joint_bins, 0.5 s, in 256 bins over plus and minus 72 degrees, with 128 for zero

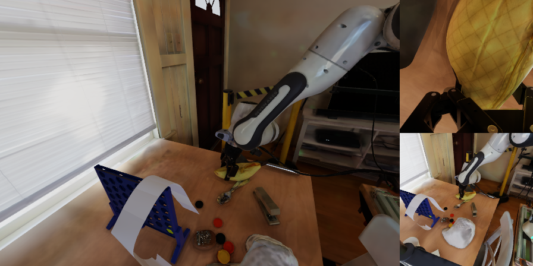R joints -21 38 11 -114 13 161 -61, 638 -101 19, 21 15 -97, -59 81 0, 66. Camera 471 432 532, 41 -78 -47, -89 -44 -5

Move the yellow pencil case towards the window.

128 118 128 126 128 120 130 75
